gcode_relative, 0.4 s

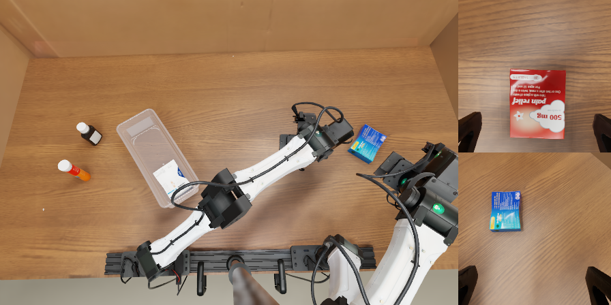R 194 -411 234, 49 -40 -77, -64 -77 0, 94. L 328 -194 86, 39 -3 -92, -6 -100 0, 95. Camera 23 29 900, 34 -1 -94, -3 -100 -1

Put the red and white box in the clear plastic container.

T1 G91 G1 X0.0 Y0.0 Z0.0 A0.0 B0.0 C0.0 S95.0
T2 G91 G1 X0.2 Y-0.4 Z0.0 A-0.1 B0.1 C-0.2 S95.0
